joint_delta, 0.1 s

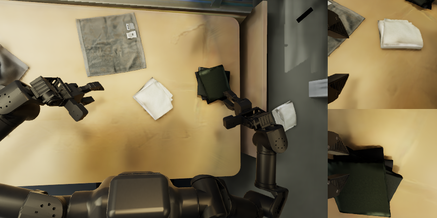R joints 43 -54 -43 -112 23 -22 67, 363 -469 78, 42 13 -90, 85 28 44, 39. L joints -72 77 -76 -122 4 -7 -62, 375 165 152, 13 -49 -86, -62 64 -46, 69. Camera 299 2 1062, 1 -14 -99, -1 -99 14

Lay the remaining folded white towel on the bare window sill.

R506507474486484499524501 L500500500500500500500501
